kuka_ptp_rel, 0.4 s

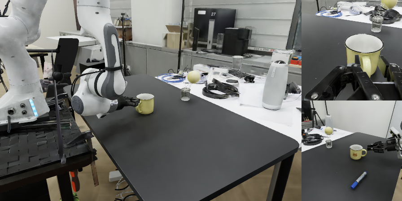R joints -33 35 -7 -148 114 100 -1, 445 -100 96, 87 43 -25, 45 -89 0, 38. Camera 20 -1013 492, 46 81 -37, 87 -49 -1

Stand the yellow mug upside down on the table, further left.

PTP_REL {A1 0.17, A2 2.27, A3 1.05, A4 1.94, A5 0.87, A6 0.28, A7 -0.52}
GRIP(37.6)
